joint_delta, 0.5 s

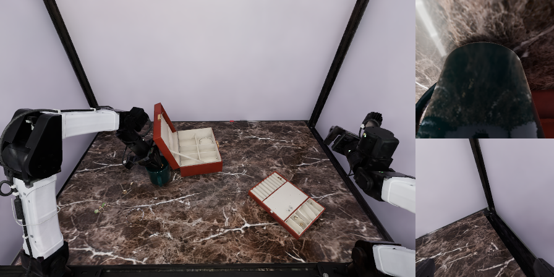R joints 0 59 26 23 15 18, 354 -463 223, 93 -31 -18, -35 -90 -25, 96. L joints -20 113 85 -52 27 -112, 359 192 77, -2 -49 -87, 100 -1 -2, 20. Camera -166 5 652, 76 0 -65, -1 -100 0

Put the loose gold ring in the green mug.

L501495497504507493495
